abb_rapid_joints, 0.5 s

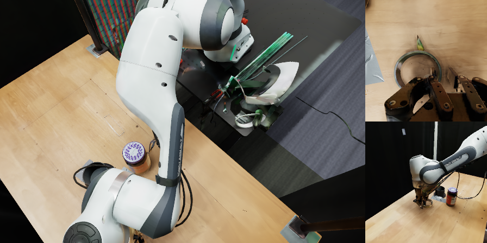R joints 17 65 14 -58 -13 117 29, 672 320 14, -11 -1 -99, -1 100 -1, 29. Camera 585 424 785, -30 -33 -89, -75 66 1
MoveAbsJ [16.6,64.7,14.0,-58.3,-12.6,116.9,28.6], vmax, fine, tool0;
g_MoveTo 29.1;

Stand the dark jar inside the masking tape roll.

MoveAbsJ [16.5,63.9,14.0,-59.6,-11.9,118.0,28.7], vmax, fine, tool0;
g_MoveTo 28.5;
